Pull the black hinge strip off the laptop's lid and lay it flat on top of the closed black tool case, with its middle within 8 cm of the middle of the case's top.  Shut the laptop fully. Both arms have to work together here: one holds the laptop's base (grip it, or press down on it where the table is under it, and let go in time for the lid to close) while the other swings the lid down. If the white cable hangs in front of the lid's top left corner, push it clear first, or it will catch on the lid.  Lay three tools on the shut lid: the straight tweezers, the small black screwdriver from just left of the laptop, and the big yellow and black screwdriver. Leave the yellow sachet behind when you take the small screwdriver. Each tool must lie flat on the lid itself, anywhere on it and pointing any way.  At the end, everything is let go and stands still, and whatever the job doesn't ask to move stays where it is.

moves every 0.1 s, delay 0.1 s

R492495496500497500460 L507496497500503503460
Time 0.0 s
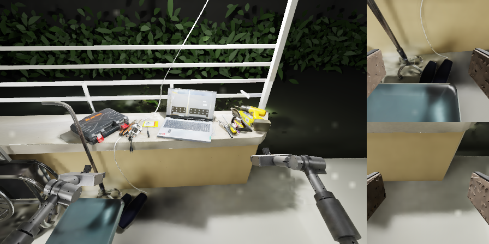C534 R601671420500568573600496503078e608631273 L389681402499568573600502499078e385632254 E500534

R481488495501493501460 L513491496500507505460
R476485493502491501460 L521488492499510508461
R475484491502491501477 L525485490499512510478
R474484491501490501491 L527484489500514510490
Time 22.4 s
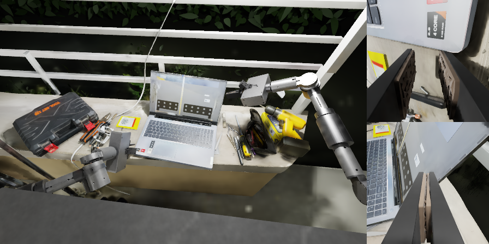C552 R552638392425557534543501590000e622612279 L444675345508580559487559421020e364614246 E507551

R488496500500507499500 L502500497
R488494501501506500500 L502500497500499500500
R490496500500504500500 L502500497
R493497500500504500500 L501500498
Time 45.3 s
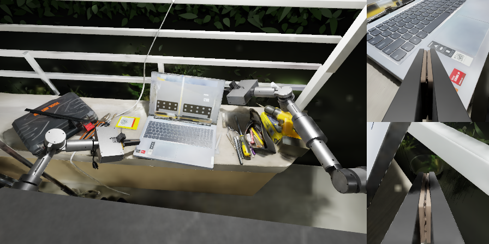C552 R548651416430548553561500579000e609609285 L453667347578550538544500410000e394622227 E507551

L496512500
L497510501
L499508501
L500506500
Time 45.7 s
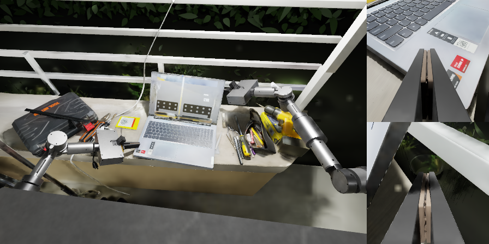C552 R548651416430548553561500579000e609609285 L451672347578550538544499410000e393622228 E507551

R499493495 L500503500e493499501
R498487489 Le493499501
R497484486
R497486485
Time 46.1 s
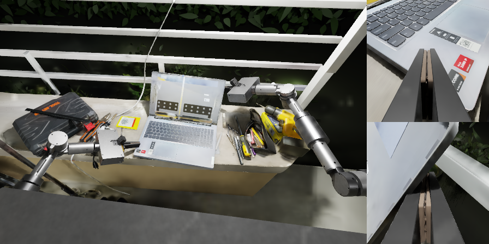C552 R548646414431547554562500579000e610611283 L452672348578549538544500410000e392622228 E507551

R497486484
R496487484500500500500
R496488480500499501500
R495488475501498501500
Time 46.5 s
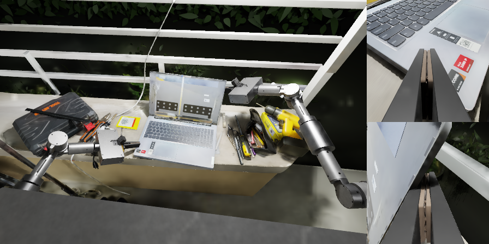C552 R547641407431548554562500579000e612614276 L452672348578549538544500410000e392622228 E507551

R494490471501496502500
R493492467501495502500
R493495466500496500500
R493496465499496499500
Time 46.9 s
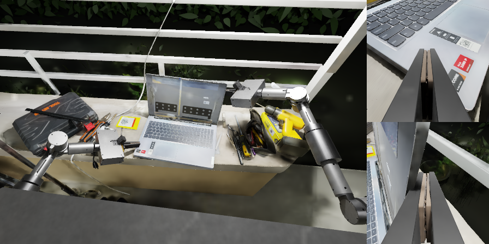C552 R545636396427545551558500582000e613618268 L452672348578549538544500410000e392622228 E507551

R493498465499495497500
R493499465498495496500
R493500465497496496500
R494500465497496496500
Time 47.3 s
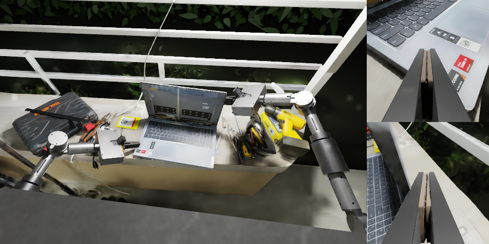C552 R542635381426550545552500585000e616621260 L452672348578549538544500410000e392622228 E507551

R493503466497496495500
R493506467496497494500
R492511469494499491500
R491515470493500488500
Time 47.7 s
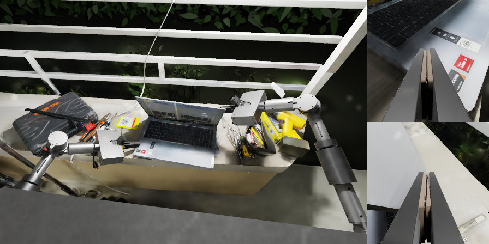C552 R539637366430560539548500587000e617623255 L452672348578549538544500410000e392622228 E507551

R491519472493501487500 Le495499501
R491522474493501487500 Le495499501
R489524479492502486500
R489526484491503486500
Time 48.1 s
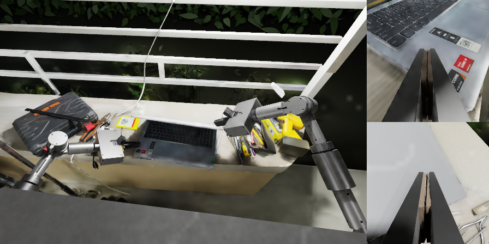C552 R536645356442575533550501586000e616623255 L451672348578549538544500410000e391622228 E507551

R488525491491504486500
R488526496490505485500 L500499500
R488527501490506485500 L490494496
R488527505490506486500 L480489491
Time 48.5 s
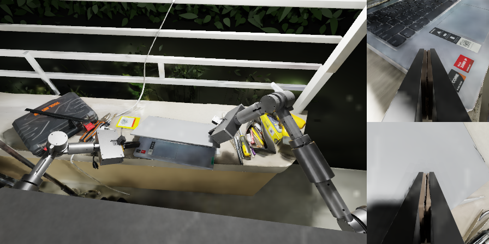C552 R532657352462589524557502582000e609621263 L451672347578549538544499410000e390622228 E507551

R489525505491505487500 L473486488
R491521506492505489500 L472485487
R493514504495503492500 L478489490
R496511507497501495500 L486491494498497502500
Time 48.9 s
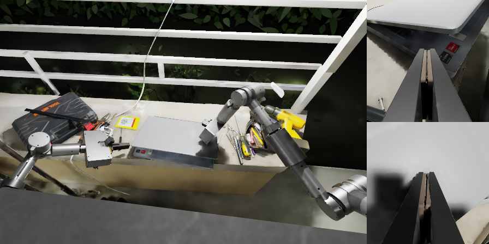C552 R528667354480597515563501577000e598616273 L440667343578550538544499410000e386619223 E507551

R498513511498501497500 L490491496495493503500
R501512514 L492491499495491503524
R502508513 L492494502495491503524
R502506511 L494495502496493502512
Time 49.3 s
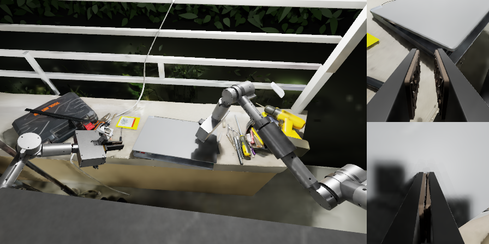C552 R526671358484598513564500577000e595614278 L435664342572556542553495416018e386618219 E507551

R501505508 L496496502497495502500
R501505506 L497498503496493503500
R502504505 L498498504495491503500
R501503504 L499498503495492502500
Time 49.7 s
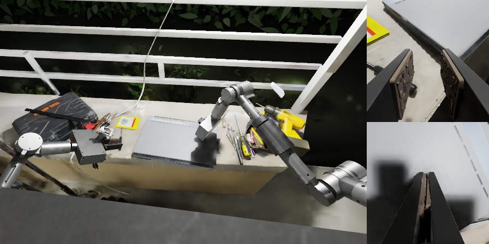C552 R526673361484598513564500577000e594612280 L433663343565561546562492422024e389618217 E507551

R501503503 L500499502497495501500
R501503502 L499499503497494502500
R501503501 L498499504495492503500
R500503501 L499499504495492503500e501500501
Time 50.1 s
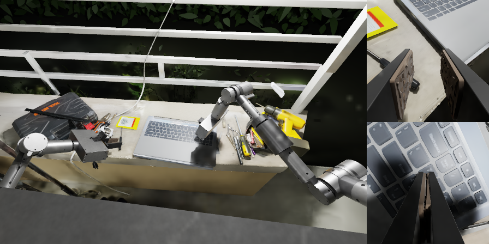C552 R527674362484598513564500577000e594612280 L432663344558566548571489430024e393618216 E507551

R500502500 L500499503497494502500e495499501
hold
hold
hold
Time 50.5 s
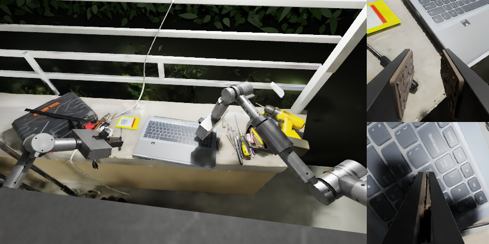C552 R526674362483598513564501577000e594612280 L433663345553569549575488435024e393618216 E507551

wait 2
R501488501 L498500504496494502500
R501476501 L496500508492488504500
R504470498500502500530 L496499510491486505500
R508469496500503500530 L498499510491486505500e506506516
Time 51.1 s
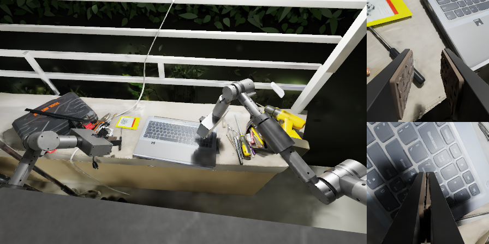C552 R528670361484598512564501577006e594612281 L430663347544575549583486446024e396619219 E507551

R507482496500509500516 L498499510492485505500e501506518
R505494498501515500500 L496500510492486506500
R505498497501517500500 L496500510492486506500
R505499496500518500500 L498498510492486505500
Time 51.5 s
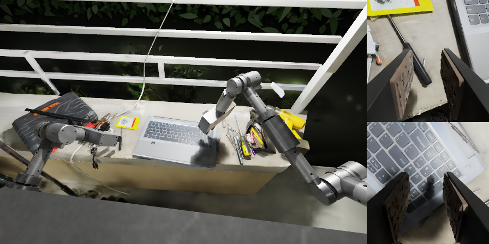C552 R531662361487598516576500565029e595612280 L428663350527584546594487468024e399622227 E507551

R505500496501518500500 L498498510491486505500e498507533
R505500496501518500500 L498499511491486505500e493506537
R506501495501518500500 L495499511492486506500
R507501496501518500500 L497498510492486505500
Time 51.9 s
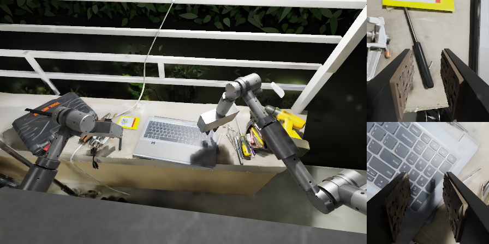C552 R533662360492598520591499542029e592615275 L427664354512592538599491491024e401625241 E507551

R507501495500518500500 L498498510492486504500
R507501495500518500500 L498498510492487504500e502500538
R507502495501518500500 L499498508494490504500e497499531
R507503495501518500500 L498498507496493503500
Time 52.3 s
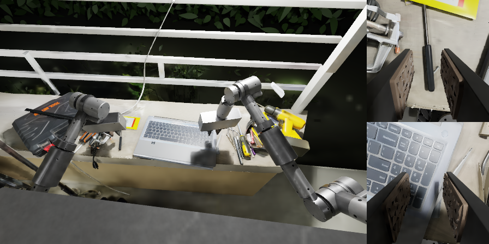C552 R536663358498597523599499515029e590616271 L425664357499596528599497512024e405626254 E507551

R508502495501518500500 L500499504498497501500
R508502495501518500500 L501499502
R507502494501518500500
R506502495500516500500 Le492499502
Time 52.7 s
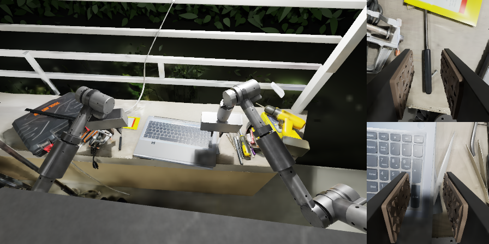C552 R539664356504597524599499487029e587617267 L426663359497597525599499516024e405626260 E507551

R504501497500510500500 Le491499503
R503501498500508500500
R504501497500510500500
R504501497501510500500
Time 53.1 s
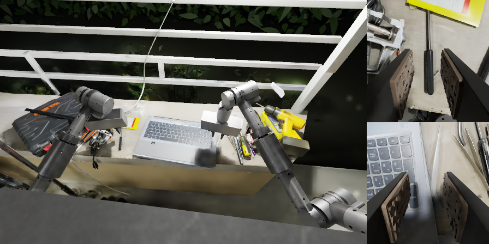C552 R541664355508597524596499471029e585617266 L425663359497597525599499516024e403626260 E507551

R503501498501507500500
R503502497500507500500e504500502
R503501497500508500500e504500503
R502500499500504500500
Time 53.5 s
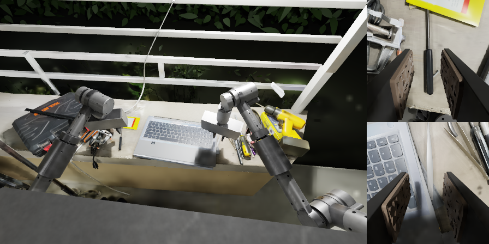C552 R543665353511597522591500458029e584618265 L425663359497597525599499516024e402626260 E507551

Le495499501
Le495499501
hold
hold
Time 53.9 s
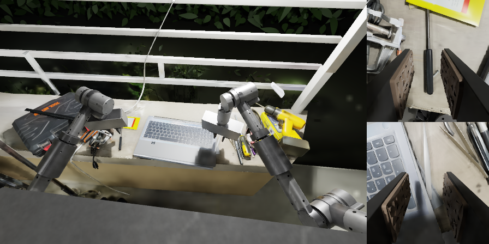C552 R543665353511597522590500457029e584618265 L425663359497597525599499516024e402626260 E507551

hold
R504504506497500502487 L500505499496499500500
R507508512493499503487 L501510499493499499500
R511511519490498505495 L502514499489499498500
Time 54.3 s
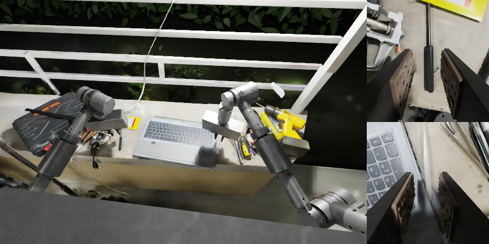C552 R545667355509598517591499458018e585616269 L425666358497598520599500517024e402625263 E507551

R511511521488497506500 L502516498486499498500
R509506515493499504500 L502509501491499499500
R506505512494499503500 L502507501494499499500
R506508511493498504500 L501509500493499499500
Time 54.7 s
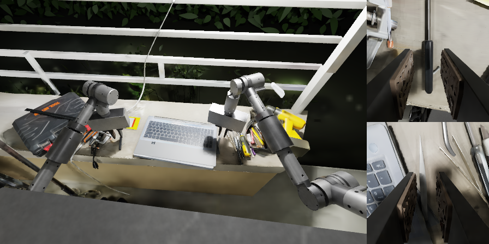C552 R548671361502600503592500461017e586611278 L426671357499600505598500518024e404625270 E507551

R505505510495499503500 L501506500495500499500
R502505506 L501507501
R500507503 L500510500
R500507501 L500509500
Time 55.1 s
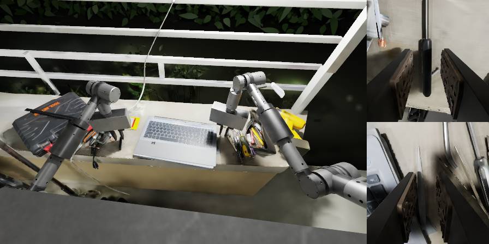C552 R550673364500600500592500461017e587609282 L427674357500600500598500519024e404624273 E507551

R500504501 L500505500
R500503501 L500504500
R500504500 L500505500
R500504500 L499505500
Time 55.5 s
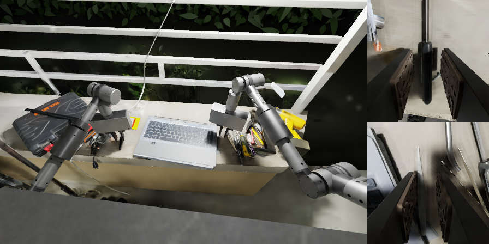C552 R550675365500600500592500461017e587609283 L426676357500600500598500519024e404624272 E507551

R500505500 L500505500
R500504500 L500505500
R500504500 L500505500
R499502500 L499502500
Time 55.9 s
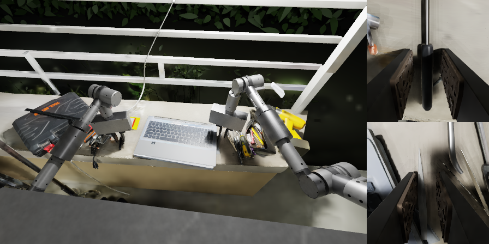C552 R550676365500600500592500461017e587609283 L426678357500600500598500519024e404624272 E507551

L499500500
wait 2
R499502501
R499504501
R499503500
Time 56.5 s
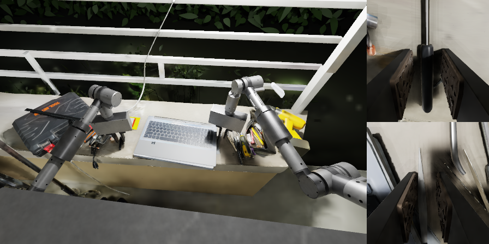C552 R550678365500600500592500461017e587609282 L426679357500600500598500519024e404624272 E507551

R499503500
R500504500
R500504500
R500502500499500500488 L500501499500500500482
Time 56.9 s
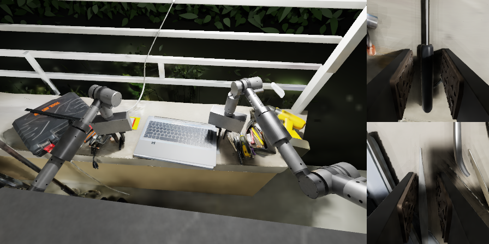C552 R549679365500600500592500461017e587609282 L426679357500600500598500519024e404624272 E507551

R499500500499500500488 L500500500500500500482
L500500500500500500495
hold
hold
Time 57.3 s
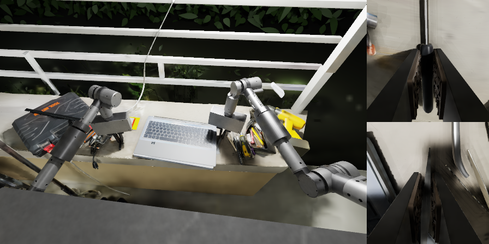C552 R550680365500600499592499461007e587608283 L426679357500600500598500519010e403624271 E507551

hold
hold
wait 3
R501500500500496500500 L500496501495500500491
R501499500500491500500 L500493501491500499491
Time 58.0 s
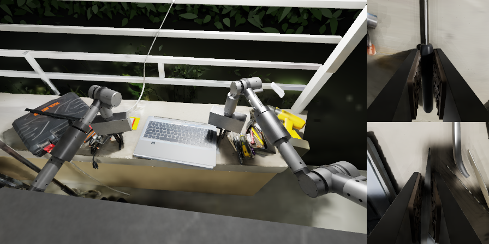C552 R549680365500600499593500464007e587608283 L426679357500600497598500519010e404624275 E507551

R501497500500486500500 L500488503488500498491
R502496500500483500500 L500485503485500497491
R501483499500483500500 L501488499488500498491
R498469498500483500500 L503492495493500499491
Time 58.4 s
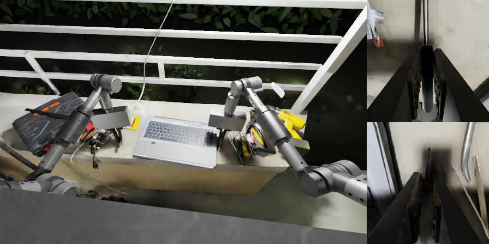C552 R549678364500600498599500483007e588608283 L426675357503598481598500519010e405621284 E507551

R498478499501489500500 L502496495
R494489496501489500500 L502498490
R488490491500484500500 L503498482
R484493488500482500500 L507489484505501500491
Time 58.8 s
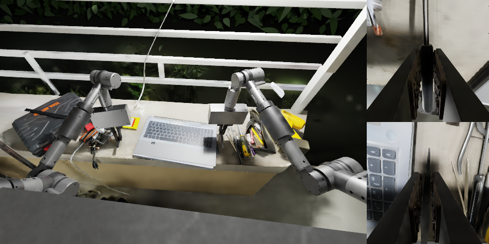C552 R547669363500600499600500504007e589608284 L427673354504597476598500518010e406620285 E507551

R482496487500482500500 L511481490509502501491
R480498486500481500500 L521487496508506501491
R479499485500481500500 L530495501506510500491
R479499485500482500500 L534497503505511500491
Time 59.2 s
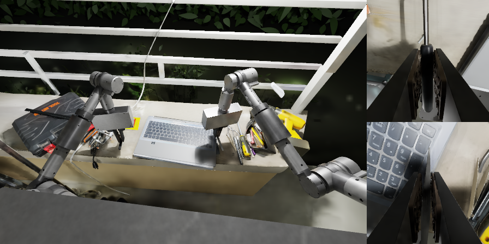C552 R539667358500600499595500532007e588609283 L434668350502599486599500512010e408622279 E507551

R479499485500482500500 L534497504505510500491
R479499485500481500500 L534497505505510500491
R479498484500481500500 L534497504505511500491
R480498484500482500500 L533499504506512500491
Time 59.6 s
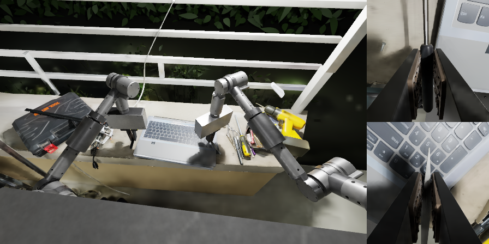C552 R531667351500600499582501557007e585610281 L448666352500600493600499497010e412622280 E507551

R479499485500482500500 L531500504506512499491
R479499485500481500500e489500495 L522510503503507500491e499499503
R479498485500481500500e489500495 L513519502e496499502
R479499485500482500500 L505519501
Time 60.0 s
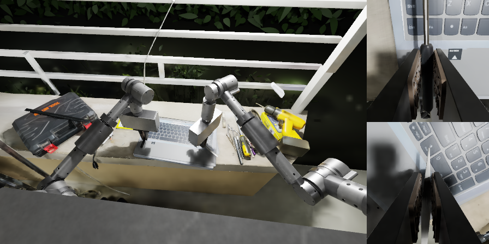C552 R521667343500600498561501579007e582610279 L460670354500600500599500483010e415621280 E507551

R479499485500482500500 L502515500
R479498485500481500500 L500508500
R480498485500481500500 L500502500
R483500488500482500500
